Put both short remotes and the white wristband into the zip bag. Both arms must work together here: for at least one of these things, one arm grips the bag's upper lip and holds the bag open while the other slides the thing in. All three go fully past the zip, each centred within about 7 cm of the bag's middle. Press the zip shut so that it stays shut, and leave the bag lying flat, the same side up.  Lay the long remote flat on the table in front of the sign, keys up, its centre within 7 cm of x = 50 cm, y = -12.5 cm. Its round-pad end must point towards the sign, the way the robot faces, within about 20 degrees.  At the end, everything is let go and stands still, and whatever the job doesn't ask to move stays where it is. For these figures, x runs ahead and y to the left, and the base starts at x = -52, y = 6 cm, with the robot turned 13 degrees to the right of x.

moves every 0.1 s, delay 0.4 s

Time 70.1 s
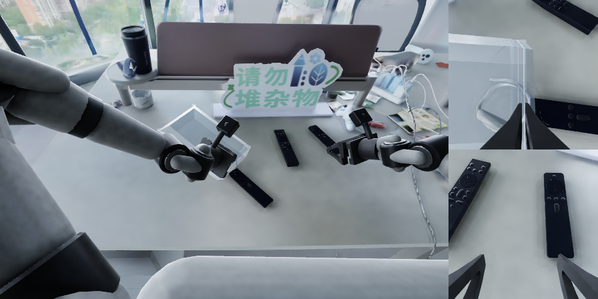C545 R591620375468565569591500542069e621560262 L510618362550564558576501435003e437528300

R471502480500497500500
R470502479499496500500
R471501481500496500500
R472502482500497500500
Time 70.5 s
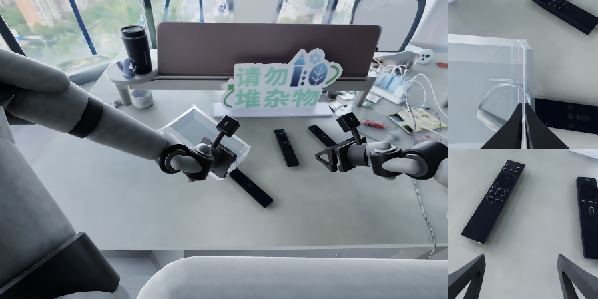C545 R578619367464564568588499548069e623558260 L510618362550564558576501435003e437528300

R471503481500497499500
R470502481500497500500
R469501483500497501500
R469503483500497500500
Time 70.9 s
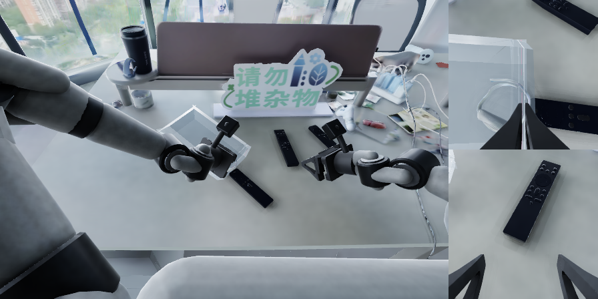C545 R566619360460564565585500553069e623558258 L510618362550564558576501435002e437528300

R469502483500497500500
R468501484500497501500
R468500485501497500500
R470500486501497501500
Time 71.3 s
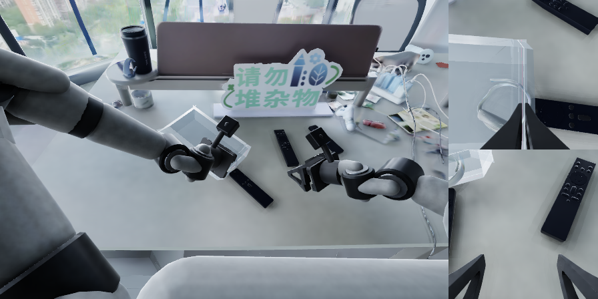C545 R555621353457565563582500557069e622561258 L510618362550564558576501435002e437528300

R480498492
R486499494
R485500493500499499500e496503504
R483499492e496502505
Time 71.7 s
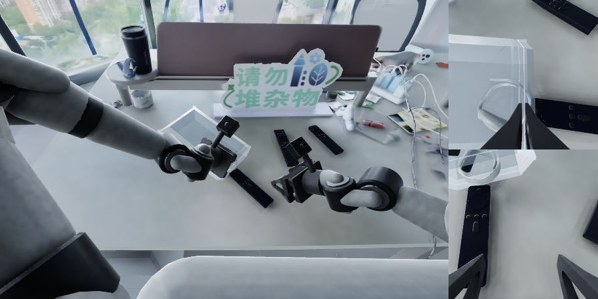C545 R542622346454565560579500561069e619568257 L510618362550564558576501435002e437528300

R489497497
R493496500502500500500
R492499497
R492500497
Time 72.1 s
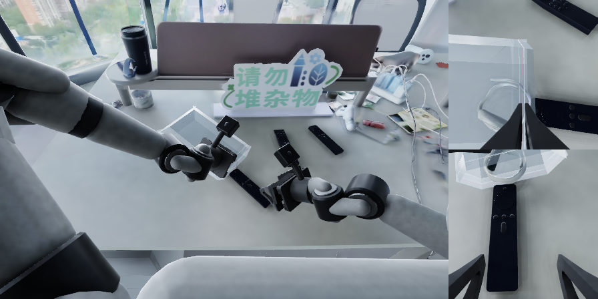C545 R534624340451566557577502564069e617572258 L510618362550564558576501435002e437528300

R491499496501499500500
R492498497
R493498497
R496498498e500497503
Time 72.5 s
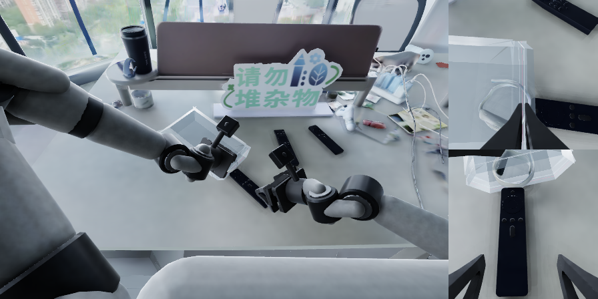C545 R532624341451565558577501564069e615574258 L510618362550564558576501435002e437528300

R498498500e501496503
R500497503
R502499502
R501499502
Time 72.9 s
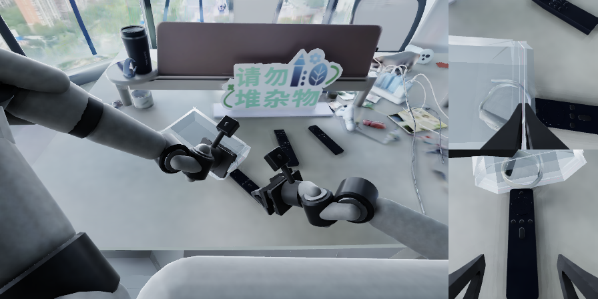C545 R529624339450565557576501565069e615575258 L510618362550564558576501435002e437528300

R501499501
hold
hold
hold
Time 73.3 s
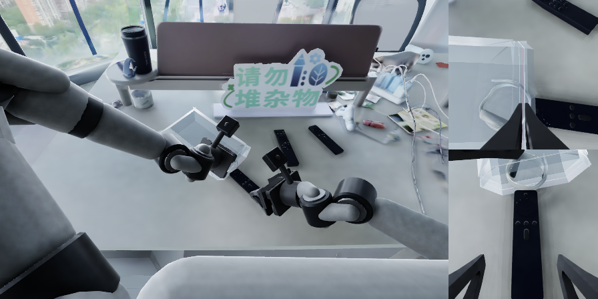C545 R529623339450565558576500565069e615574259 L510618362550564558576501435002e437528300

hold
R505509497500500500492
R509518494500499500492
R507524494499499500495
R502524496
R498516498
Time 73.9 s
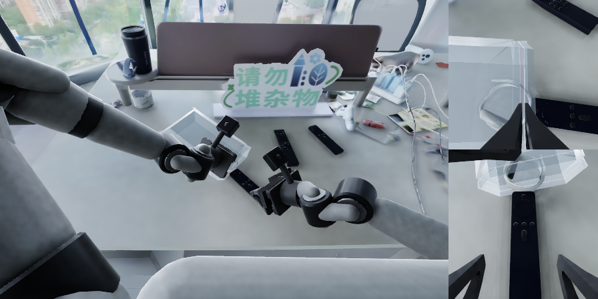C545 R529623340451564559577500564067e615574259 L510618362550564558576501435002e437528300

R495510497
R496503498499499501460
R496501498499499501460
R496499499499499501460
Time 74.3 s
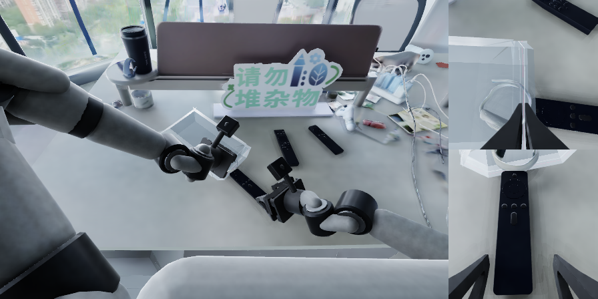C545 R533632339452564559577499564061e615575257 L510618362550564558576501435002e437528300

R496499499499499501463
R497499499500499501463
R497500498500499501463
R504496493
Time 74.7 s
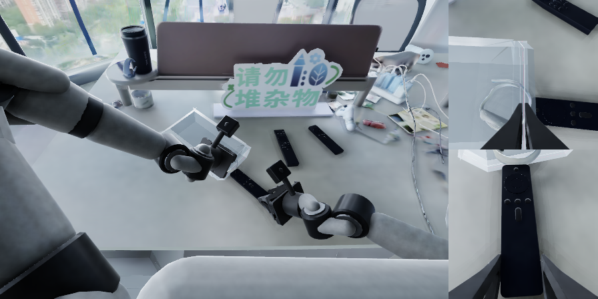C545 R533633339452564559577499564037e614576256 L510618362550564558576501435002e437528300

R511493488500498500490
R520493488499495499490 L500503500
R523493495500493499490 L500506500
R518495498500495499490e512464506 L500506500
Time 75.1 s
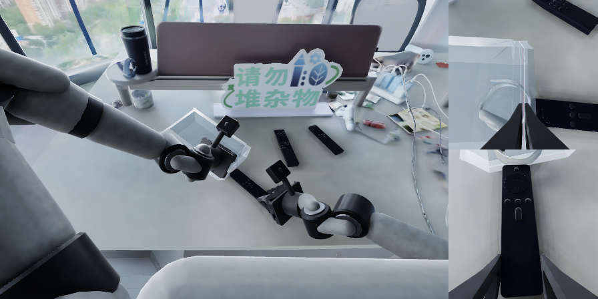C545 R532633338451564559577499564037e615575256 L510618362550564558576501435002e437528300

R513494498500496500490e508469507 L501506500
R512493500501496500490 L501505500
R514495501501496499490 L501505499
R512496501501497499490 L500504500
